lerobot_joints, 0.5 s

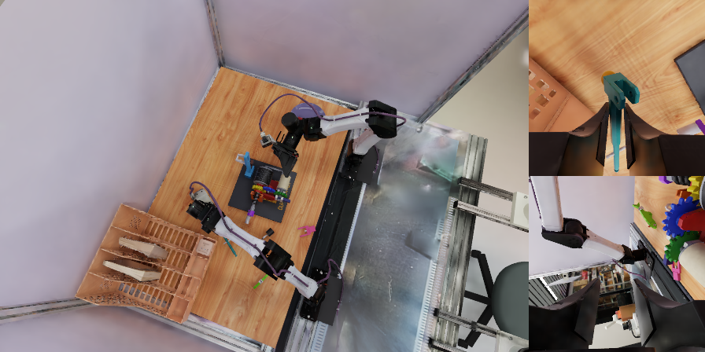R joints 13 82 45 12 -67 68, 264 -74 216, 14 97 -17, -6 -17 -98, 44. L joints -14 132 116 -55 7 22, 477 175 62, 27 -20 -94, -60 -80 0, 15. Camera 214 303 1349, 10 -28 -95, -94 -34 0
{"right_j1.pos": 12.8, "right_j2.pos": 81.7, "right_j3.pos": 44.6, "right_j4.pos": 12.2, "right_j5.pos": -67.1, "right_j6.pos": 68.4, "right_grip.pos": 52, "left_j1.pos": -14.2, "left_j2.pos": 131.7, "left_j3.pos": 115.8, "left_j4.pos": -54.9, "left_j5.pos": 7.3, "left_j6.pos": 21.6, "left_grip.pos": 18}

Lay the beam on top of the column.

{"right_j1.pos": 15.5, "right_j2.pos": 82.3, "right_j3.pos": 43.8, "right_j4.pos": 15.9, "right_j5.pos": -64.5, "right_j6.pos": 71.1, "right_grip.pos": 53, "left_j1.pos": -14.3, "left_j2.pos": 131.7, "left_j3.pos": 115.7, "left_j4.pos": -54.7, "left_j5.pos": 7.3, "left_j6.pos": 21.6, "left_grip.pos": 0}
